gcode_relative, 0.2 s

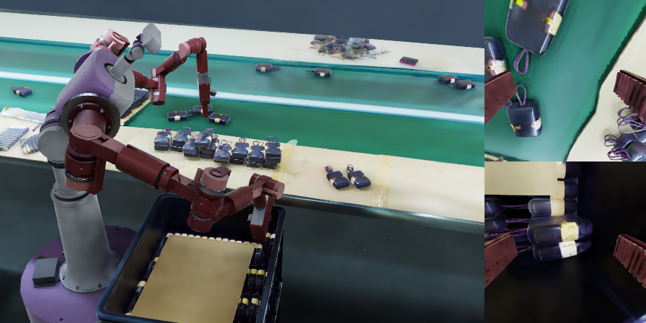R 546 -216 -99, 19 26 -95, 34 89 31, 92. L 381 402 73, 1 0 -100, -1 -100 0, 92. Camera 266 -1612 1173, 11 82 -56, 99 -14 0

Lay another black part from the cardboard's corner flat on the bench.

T1 G91 G1 X0.0 Y0.7 Z-13.1
